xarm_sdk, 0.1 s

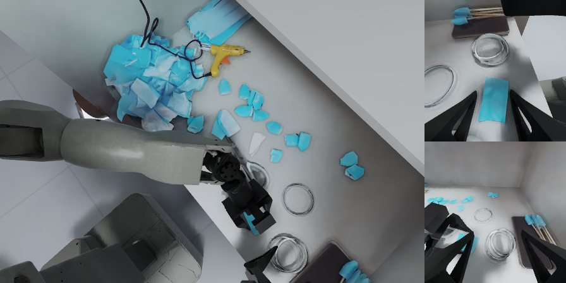R 441 -256 112, 93 -2 -36, -1 -100 3, 89. L 472 -157 13, -7 -75 -66, -99 14 -5, 61. Base. Camera 415 -45 651, 17 18 -97, 73 -68 0
right.set_servo_cartesian([441.2, -255.9, 112.1, 175.1, -68.9, 4.1])
right.set_gripper_position(841)
left.set_servo_cartesian([471.5, -157.1, 13.2, -175.6, -48.6, -101.2])
left.set_gripper_position(581)
base.move(0.0, 0.0, 0.0)

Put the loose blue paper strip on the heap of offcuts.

left.set_servo_cartesian([471.8, -158.2, 12.5, -175.3, -48.4, -101.4])
left.set_gripper_position(484)
